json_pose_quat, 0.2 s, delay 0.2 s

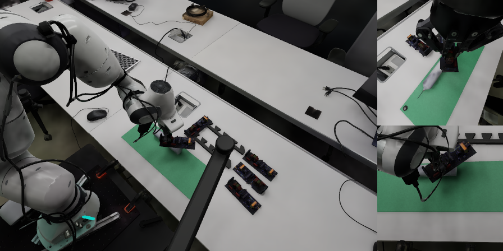R 459 -13 130, 2 1 -100, -80 -59 -2, 23. Camera 145 -435 977, 41 39 -82, 69 -73 0
{"arm": {"position": [0.459, -0.013, 0.130], "rotation": [0.009, -0.893, 0.451, -0.007], "gripper": 0.023}}

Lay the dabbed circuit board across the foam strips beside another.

{"arm": {"position": [0.511, -0.050, 0.123], "rotation": [0.000, -0.944, 0.330, 0.003], "gripper": 0.000}}
